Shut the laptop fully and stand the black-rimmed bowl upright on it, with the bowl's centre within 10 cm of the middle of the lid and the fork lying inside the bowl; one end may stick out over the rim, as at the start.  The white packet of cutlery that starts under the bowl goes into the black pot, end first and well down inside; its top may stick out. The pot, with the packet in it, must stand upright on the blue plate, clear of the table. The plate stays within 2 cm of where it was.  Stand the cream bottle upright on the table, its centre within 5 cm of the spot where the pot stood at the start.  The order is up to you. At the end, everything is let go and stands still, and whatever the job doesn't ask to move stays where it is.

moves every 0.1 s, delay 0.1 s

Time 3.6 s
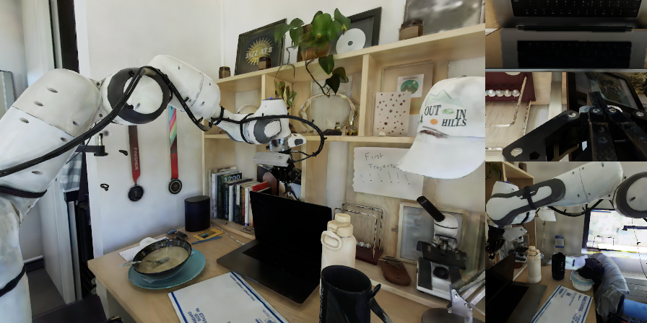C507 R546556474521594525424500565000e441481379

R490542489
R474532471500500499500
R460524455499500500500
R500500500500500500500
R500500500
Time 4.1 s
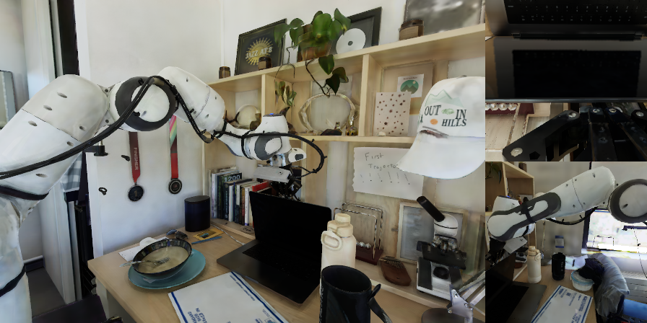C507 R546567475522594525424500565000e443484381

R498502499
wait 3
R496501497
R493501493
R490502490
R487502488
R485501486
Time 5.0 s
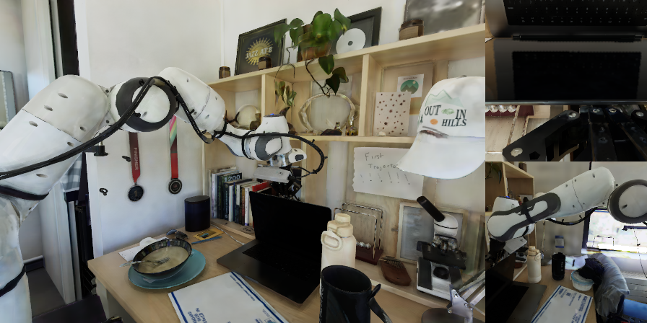C507 R546568474521595525424500565000e443484381

R483501484
R484501485
R485500486
R487500489
R488499490
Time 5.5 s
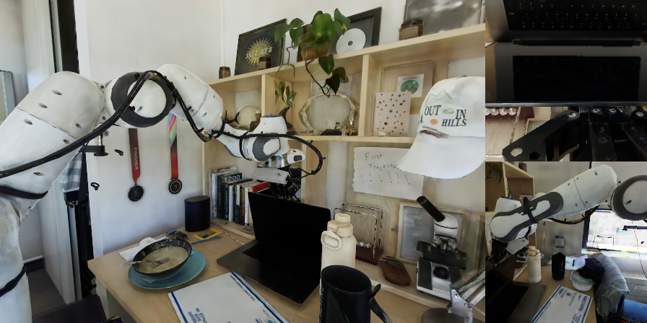C507 R544568472521595525424500565000e442482379

R489499491
R490499492
R490500492
R492503493
R493507494
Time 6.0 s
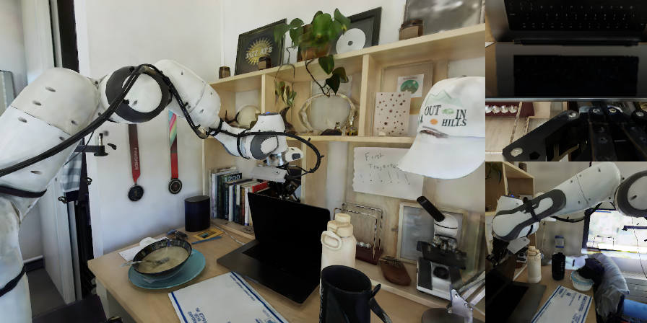C507 R543566471522594526424500565000e440480378

R496508496
R498508498
R500506500
R501504501
R502502502
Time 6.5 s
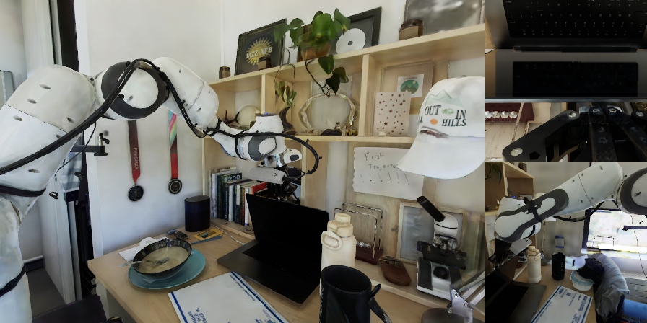C507 R541568470521594525424500565000e439478377

R503501502
R503501503
R503501503
R503501503
R503501503
R503500503
R503500503
R502499503
R502498503
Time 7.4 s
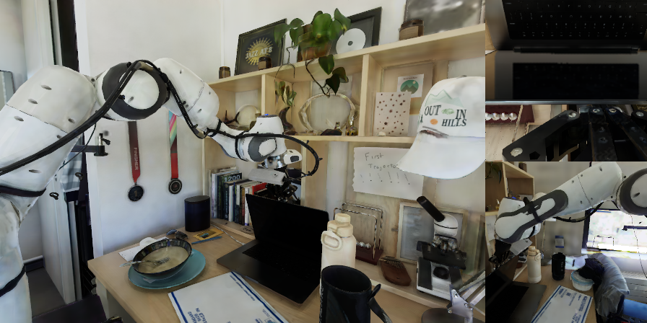C507 R541569469521595525424500565000e440479377

R501497503
R501496502
R500497501
R499498501
hold
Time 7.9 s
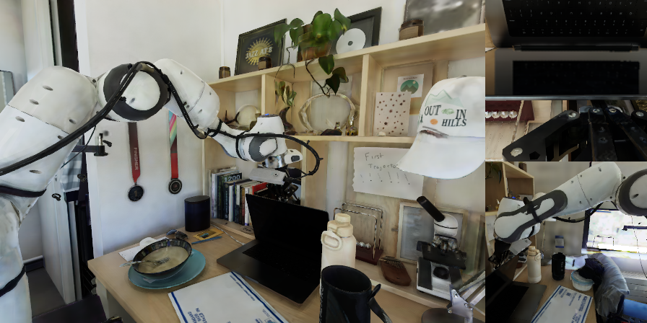C507 R542568470521594525424500565000e440479378

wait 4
R493503492
R488506486499500500500
R480511477498500501500
R475512470
R467519461497500501500
R460526453496500502500
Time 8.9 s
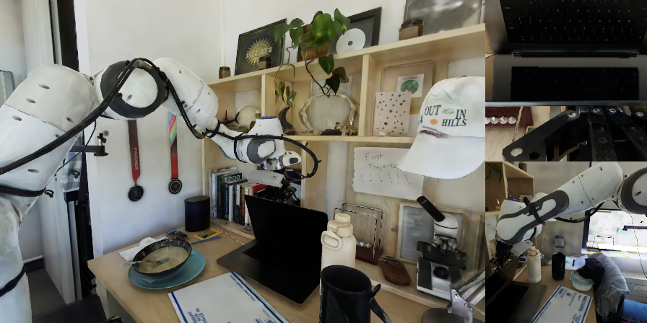C507 R539570468521595524424500565000e439477377

R455536448495500503500
R454542445495500503500
R456548447496500503500
R458552449496501502500
R463555454496501502500
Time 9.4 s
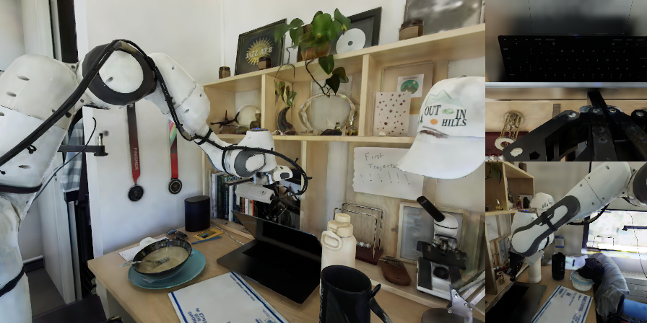C507 R528584455516597520424500565000e435472372

R466557459496500502500
R473556466497500502500
R479556472497500501500
R486550479497500501500
R491544485
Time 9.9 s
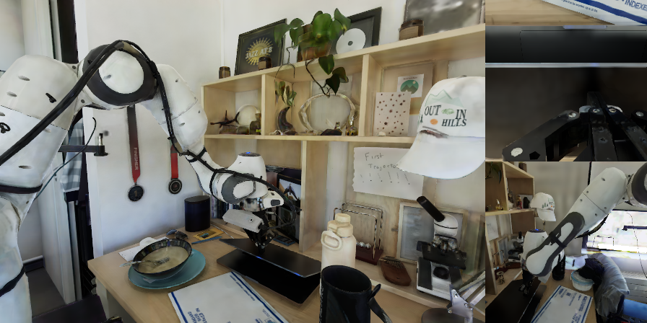C507 R517604443512598515424499565000e436473373

R496533489
R498524492499500499500
R500518493
R501514495
R502513496
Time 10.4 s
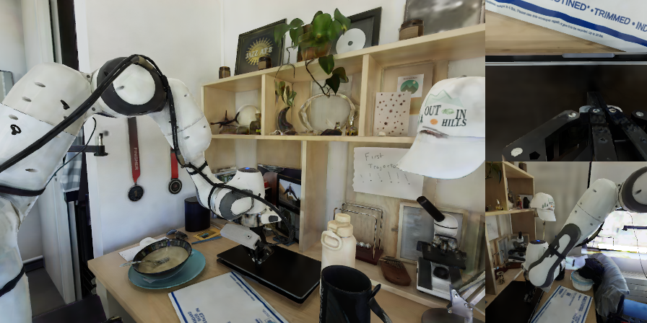C507 R515615441510599513424499565000e439477375

R503513496
R503511496
R503508497
R504505497
R504504497
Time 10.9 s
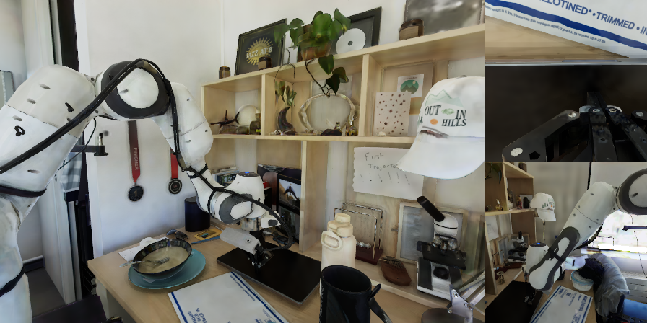C507 R515617441510599513424499565000e440479376

R504504497
R504504497
R503504497
R502504497
R500504497
R499504497
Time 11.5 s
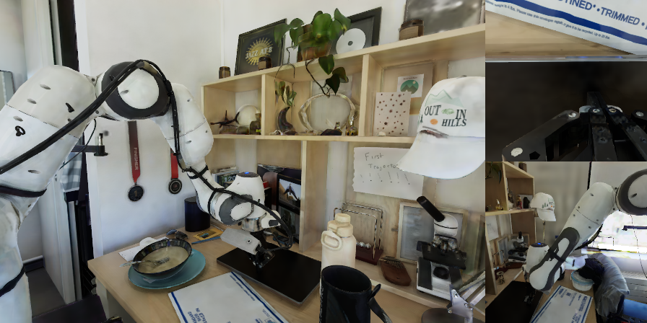C507 R516617441511598513425500566000e441479376

R498504497
R498504497
R498504497
R496493494500499502540
R493482492502499504540
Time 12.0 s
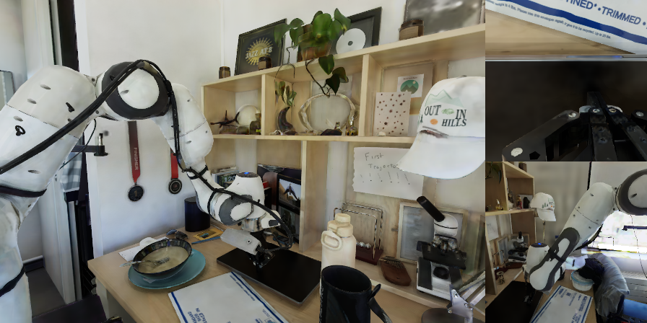C507 R516617441512598514424500565001e441478376

R478465488505498509540
R461449486508497514534
R437446485510496517524
R421448483510496517515
R407457482510495517506
